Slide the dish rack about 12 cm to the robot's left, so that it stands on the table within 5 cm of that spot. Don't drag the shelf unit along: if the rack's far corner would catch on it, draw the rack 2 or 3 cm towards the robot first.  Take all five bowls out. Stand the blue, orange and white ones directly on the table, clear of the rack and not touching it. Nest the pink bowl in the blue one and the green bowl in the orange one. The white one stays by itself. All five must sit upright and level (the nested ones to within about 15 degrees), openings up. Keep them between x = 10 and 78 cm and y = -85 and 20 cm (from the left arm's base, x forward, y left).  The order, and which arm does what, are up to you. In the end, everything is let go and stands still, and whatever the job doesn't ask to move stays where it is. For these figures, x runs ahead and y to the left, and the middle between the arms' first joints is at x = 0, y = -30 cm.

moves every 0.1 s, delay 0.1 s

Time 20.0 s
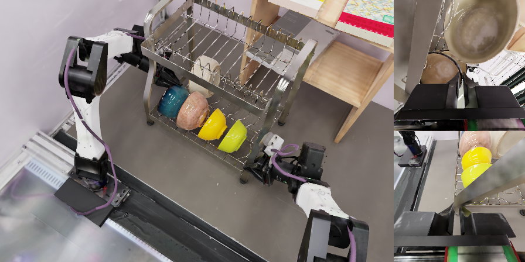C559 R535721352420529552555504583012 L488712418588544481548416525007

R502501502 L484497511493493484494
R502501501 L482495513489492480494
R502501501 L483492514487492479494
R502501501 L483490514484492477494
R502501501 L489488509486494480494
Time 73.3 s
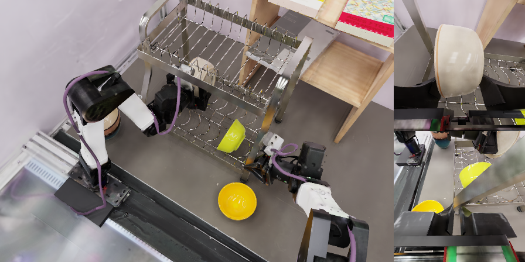C559 R535721353420530552555503583013 L502723427551514585586488451083

hold
L500500499500500500460
L500500500500500500460
L500500500500500500460
L498501501500499500460
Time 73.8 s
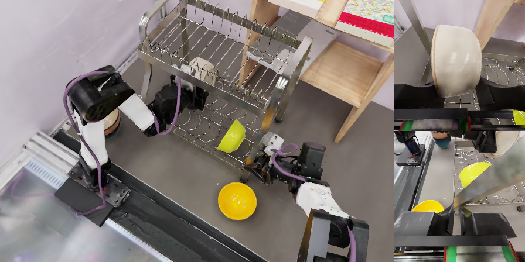C559 R535721353420530552555503583013 L503722426552514584585488449060

L498501501500499500460
L498501501500499500460
L500492500499499496490
L502484499499498491490
L506477497498498487490
L509470496497498482490
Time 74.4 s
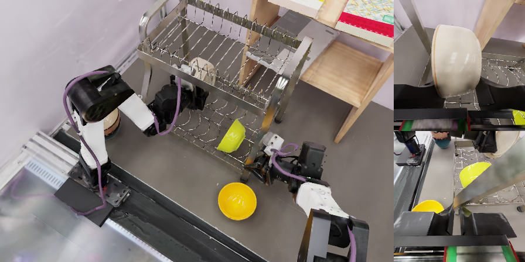C559 R535721353420530552555503583013 L503722426551515585586486450061

L513467494497498480490
L517465493498498480490
L520466492501498482490
L520468493502499485460
L518468495504499487460
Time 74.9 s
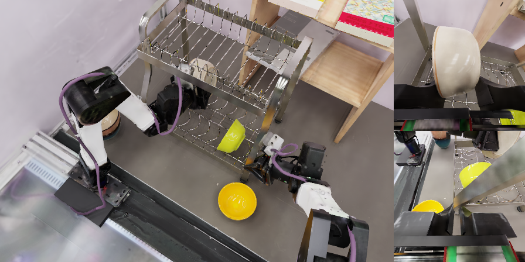C559 R535721353420530552555503583013 L505720424550515586586475455059

L517469496504500488460
L519469496504501488490
L519469496505502488490
L518469497507502491490
L517469497509502493490
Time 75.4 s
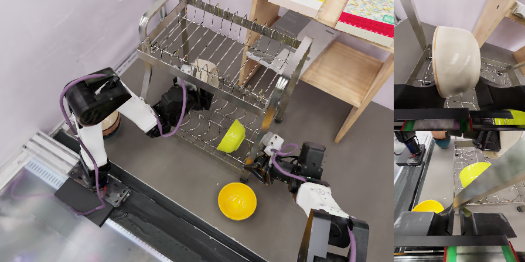C559 R535721353420530552555503583013 L507719422548514586586475456059

L515470499508502493490
L514470500508501492490
L512471502507501491490
L511471503506501491490
L511471503506501490490
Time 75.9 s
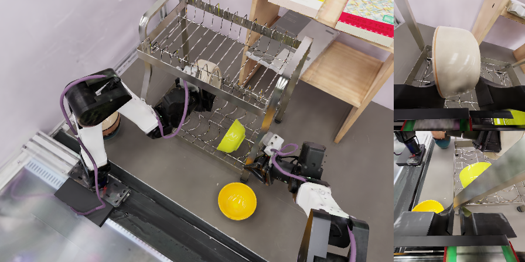C559 R535721353420530552555503583013 L508719421549514586586478455059

L511471503506501490490
L510473502506501490490
L508476501505501491490
L506480501505500492490
L504484501503500494490
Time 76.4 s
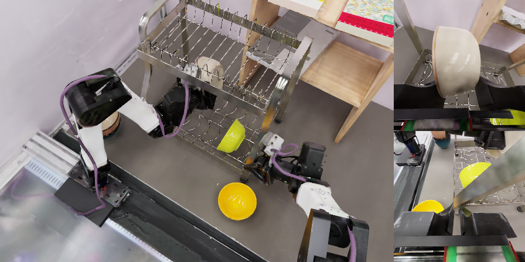C559 R535721353420530552555503583013 L511715422550509586585475453059

L502488501503500496490
L500494501
L499498501
hold
L498502500
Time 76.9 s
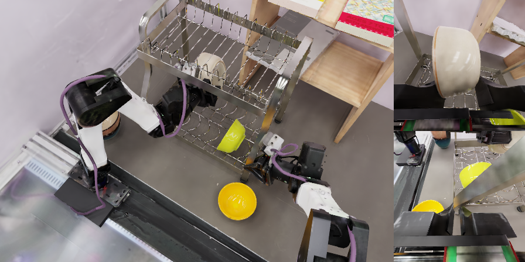C559 R535721353420530552555503583013 L512711422550504586584473452059

L498503500
L498503500
L499503500
L499503500
L499503499
L499503499
L499503499
L499503499
L499503500
L499502499
R500500500500500500528 L495504485503503506490
R500500500500500500528 L492506470507506512490
R500500500499500500526 L491506469507507512490
R492497493495498507500 L491500463510509513490
R491497492494498508500 L491493464513509512490
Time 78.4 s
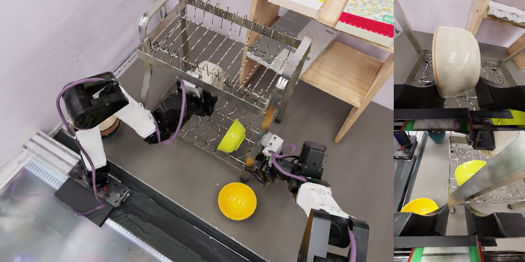C559 R538723355424533556557494582040 L510715413556508583583486446059

R491497492494498508500 L491492471511507509490
R502492485494498507500 L491491467512508511490
R514488477495498507500 L490491465514509512490
R519481467491499506500 L487490460515510515490
R516472462489499504500 L487490457516511517490
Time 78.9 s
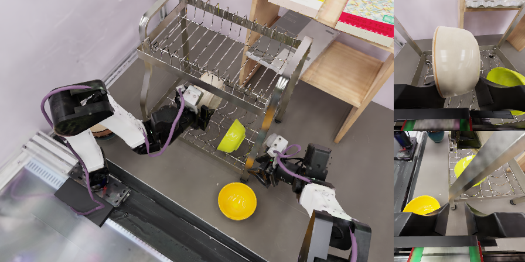C559 R542723353425534557560499580040 L507713401564506577577504436059

R502474467490497504500 L490492472512507514490
R489476464484497505500 L488495474513506516490
R481481461478500506500 L486501472513507519490
R478479460473503505500 L484504464515509523490
R477476461472505502500 L485502459516511524490
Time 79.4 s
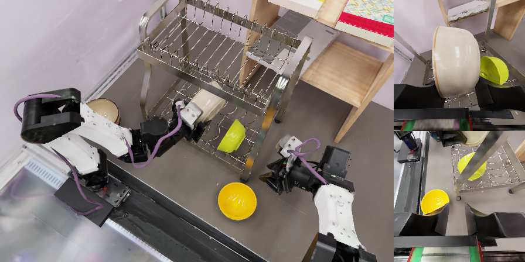C559 R546713342427542554563510577040 L505705386574503567564528428059

R474477462470507502500 L485501461518511524490
R473481462467508502500 L484505464518510526490
R473483462465510502500 L483510466519510527490
R474483463465511501500 L484512466520510528490
R474481464466512501505 L486512466520511528490
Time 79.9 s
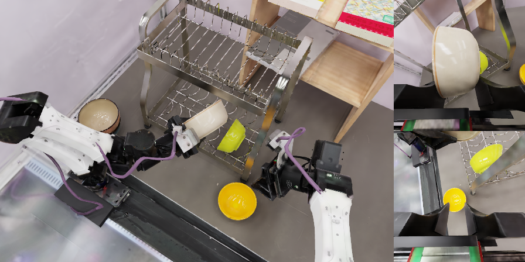C559 R538705333432556546568526568040 L502699370584504555546550427059

R475480464467513500505 L488510466520511527490
R476479465467513500500 L489506467521511525490
R477479466467514499500 L491499467521511523490
R477478467467514499500 L491495467521511521490
R477479468467515499500 L490494468521511520490
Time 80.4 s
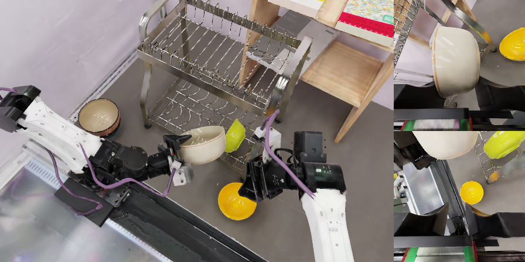C559 R528695323438571534576544547045 L499700352591516538514575436059

R478480469466515498500 L489495469521511520490
R478481471465515498500 L488497471522510520490
R478481471466515497500 L487497472523510519490
R477481471466515497500 L486498472524510519490
R484488476474512497500 L486499472525510519490
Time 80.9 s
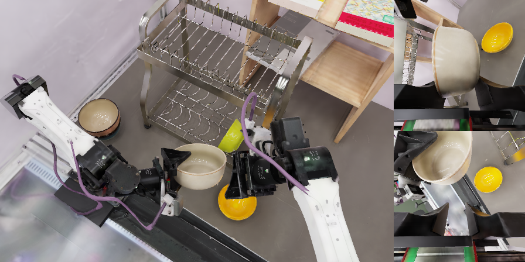C559 R519686316443580519582553521045 L496696336594525522488587452059

R492494482480509498500 L486500473526510518490
R498500487486506498500 L486499477526509516490
R499500490490503499500 L486500482524507514490
R498499493493501499500 L488499488522505512490
R498499494494501499500 L491499498518501508490
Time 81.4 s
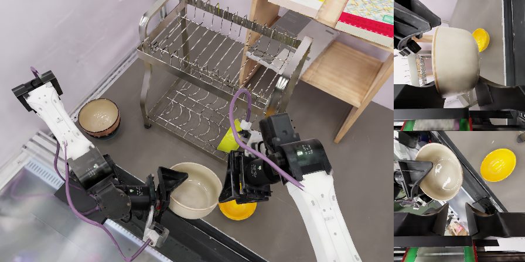C559 R518684313446583512584553508045 L492695322592537509466591474059

R498499495496500499500 L492499501517500507490
R499500496497500500500 L493499502516499505490
R499500497 L494498500515500505490
L494497500514499504490
L495497502513499503490
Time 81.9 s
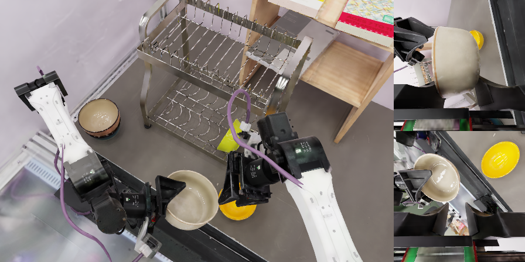C559 R517684312447584509585553505045 L490694318590542507459590485059

L495497502513499503490
L495497502513499503490
L496497503513498503490
L497497505512497502490
L497499508510497501490
